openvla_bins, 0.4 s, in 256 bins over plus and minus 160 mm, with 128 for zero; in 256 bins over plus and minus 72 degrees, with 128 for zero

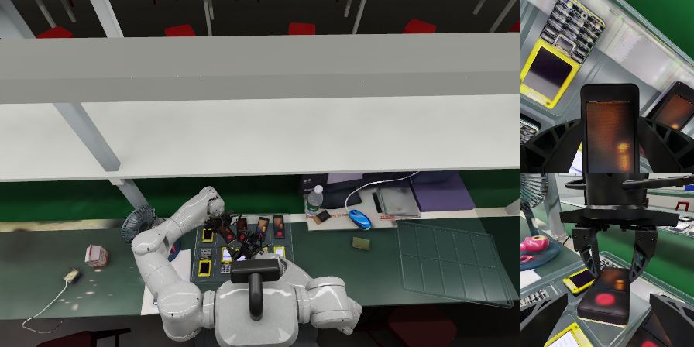R -123 308 1343, -70 -33 63, 66 -62 42, 80. L -183 271 1408, 9 61 79, 81 -51 31, 55. Camera 1391, 1 -56 -83

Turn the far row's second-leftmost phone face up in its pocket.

128 128 128 128 128 128 227 131 130 111 120 119 110 125
